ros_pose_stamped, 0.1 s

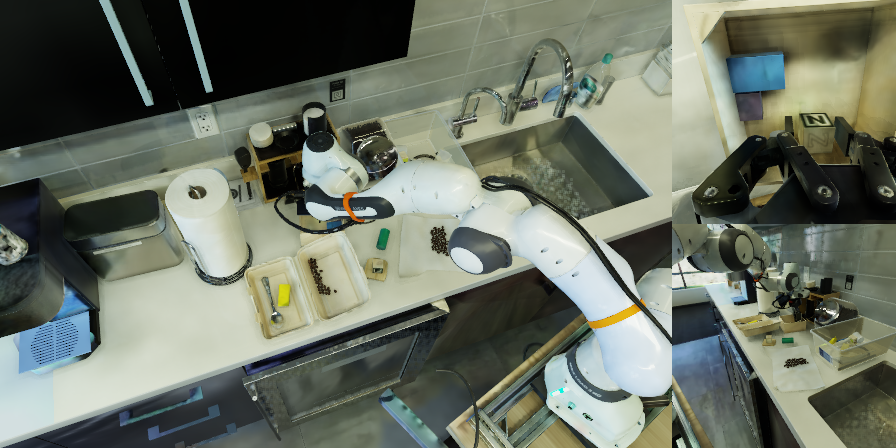R 783 207 30, 13 -2 -99, 55 83 6, 45. Camera 74 634 1188, 46 -32 -83, -58 -82 0
pose: {position: {x: 0.7831, y: 0.2069, z: 0.0302}, orientation: {x: 0.290, y: 0.955, z: 0.010, w: 0.063}}
gripper: {position: 0.0453}

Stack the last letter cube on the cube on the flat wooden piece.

pose: {position: {x: 0.7861, y: 0.2083, z: 0.0303}, orientation: {x: 0.293, y: 0.953, z: 0.015, w: 0.068}}
gripper: {position: 0.0461}
